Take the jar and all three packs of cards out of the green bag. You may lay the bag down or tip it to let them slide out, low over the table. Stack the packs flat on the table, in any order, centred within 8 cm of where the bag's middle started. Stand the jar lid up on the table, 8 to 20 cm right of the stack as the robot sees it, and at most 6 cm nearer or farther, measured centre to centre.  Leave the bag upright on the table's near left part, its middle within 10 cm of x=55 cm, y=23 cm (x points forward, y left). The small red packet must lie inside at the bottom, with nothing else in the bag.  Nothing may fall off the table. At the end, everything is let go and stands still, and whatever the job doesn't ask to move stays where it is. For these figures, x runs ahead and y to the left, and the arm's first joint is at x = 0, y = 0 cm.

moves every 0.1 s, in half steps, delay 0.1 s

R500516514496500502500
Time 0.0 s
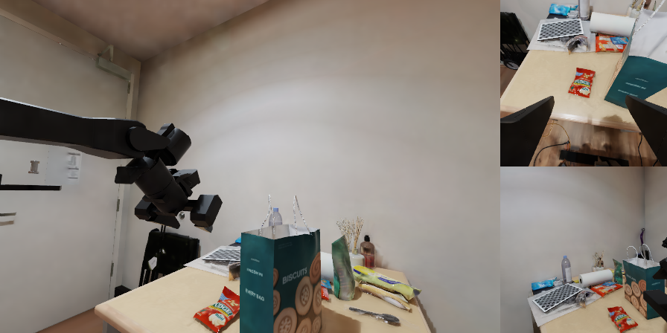C494 R467527370523568570595500468086

R500530531494500506500
R500560559486502510496
R501578581481504514500
R502592594478504517494
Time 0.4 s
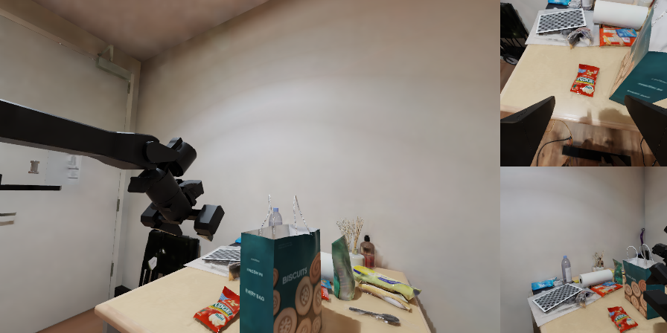C494 R467538380519575563594503467079

R505592593477506514500
R515590588478510512494
R526590583478514512500
R543590577478520512500
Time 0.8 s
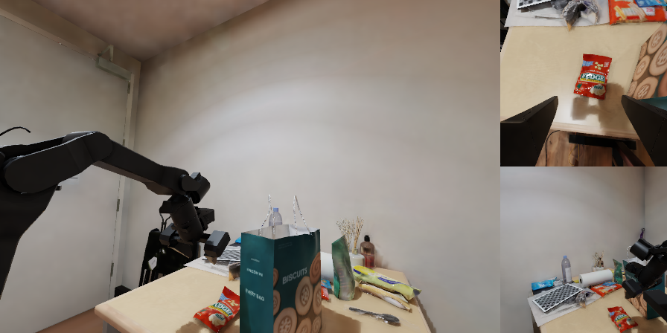C494 R470557397515586549592506461073

R554590572476522511500
R560586566477522509496
R563582561479522510500
R548558544486518508500
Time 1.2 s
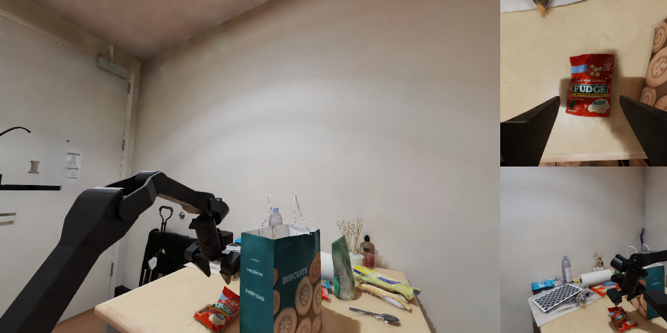C494 R481575411514594531584505447067

R532536528491512504500
R513514513496504500500
R504502505
hold
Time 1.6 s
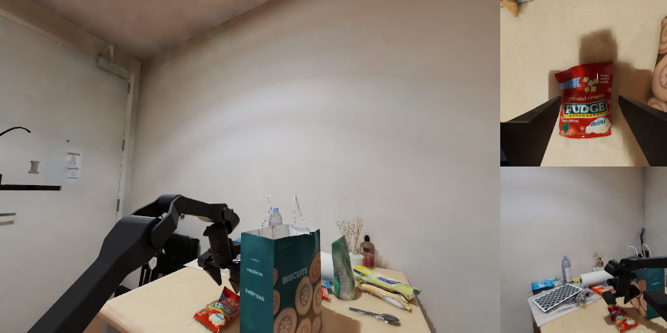C494 R485580414515595526581503442070

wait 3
R499512502499500502500
R497524501
R497544501498502503500
R498558499495502504500
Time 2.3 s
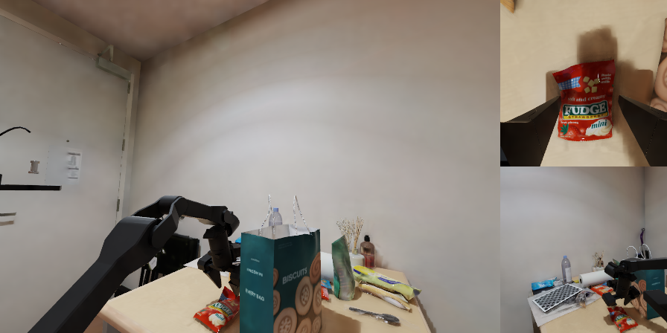C494 R485584414514596525581503442070

R490554496494498506500
R484542495493494503500
R464526489489484507500
R445512482483476508500
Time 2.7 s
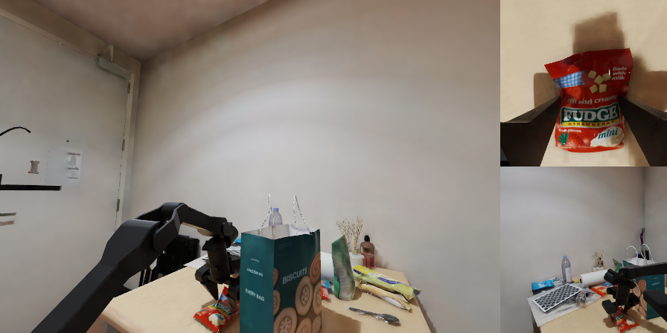C494 R481592414511597522583503445070

R437504479482472510500
R432506476478472512500
R441504481482466510500
R445506482483460508500
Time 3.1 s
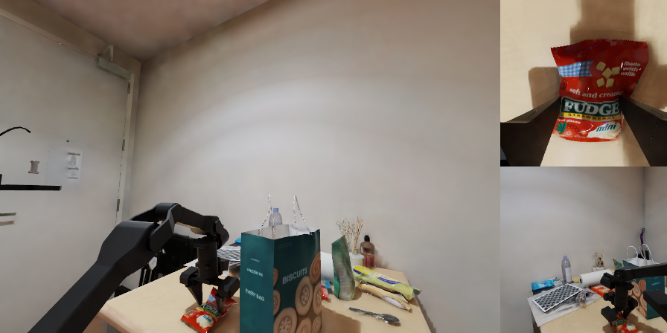C494 R469592409500600509593503462070

R464504489487436501500
R480502494492416497500
R492504497496400495500
R498504499498394492500
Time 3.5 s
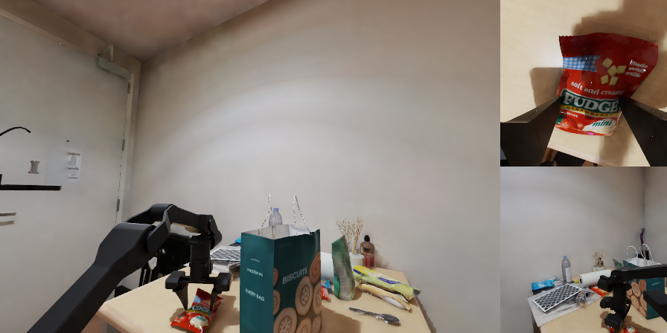C494 R464592407497600502597503524070

R499504497498392492500
R501504498496392491500
R499504497496392491500
R498504499496392491500
